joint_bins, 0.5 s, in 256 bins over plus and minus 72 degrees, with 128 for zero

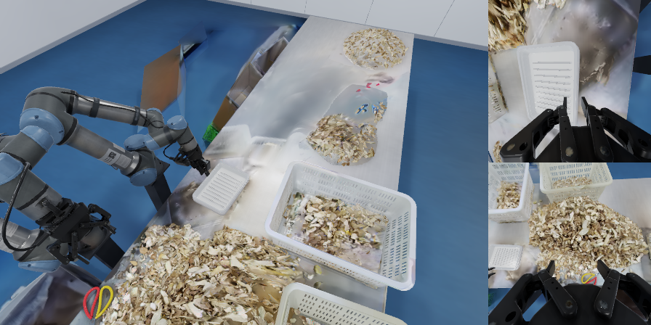R joints -73 -55 -111 -77 83 15, 373 -274 417, 47 0 -88, -3 -100 -1, 87. L joints -44 -59 -153 -45 75 138, 333 263 91, 33 -3 -94, -94 7 -33, 32. Camera 837 -349 1102, -27 58 -77, 90 43 0

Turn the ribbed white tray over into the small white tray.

128 128 128 128 128 128 254 145 159 142 78 125 146 92
